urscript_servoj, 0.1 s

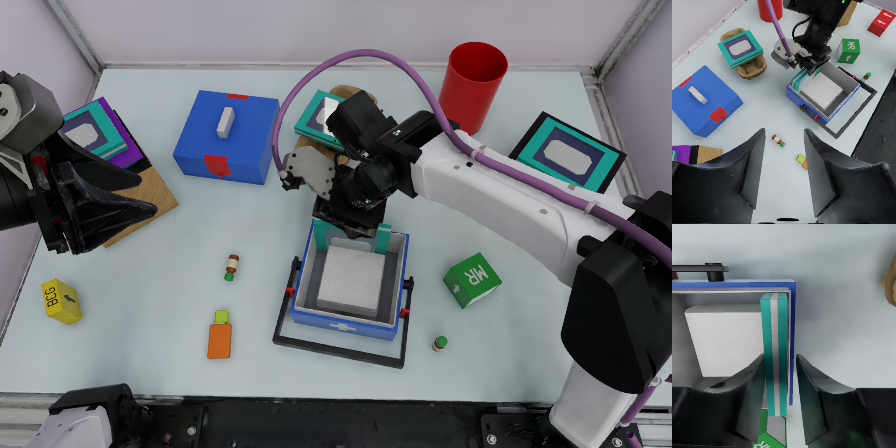R joints 40 111 89 -48 -16 -37, 307 -13 103, 9 43 -90, 98 -17 1, 32. L joints 9 58 75 -62 56 40, 223 219 334, 53 -76 -38, -82 -58 0, 40. Camera 0 -2 707, 45 2 -89, 2 -100 -1
servoj([0.6909, 1.9315, 1.5574, -0.8338, -0.2804, -0.6484]) # right
rq_move(161) # right
servoj([0.1645, 1.0094, 1.3126, -1.0888, 0.9845, 0.6899]) # left
rq_move(139) # left

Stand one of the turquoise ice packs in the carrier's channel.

servoj([0.6927, 1.9330, 1.5719, -0.8654, -0.2783, -0.6490]) # right
rq_move(157) # right
rq_move(138) # left
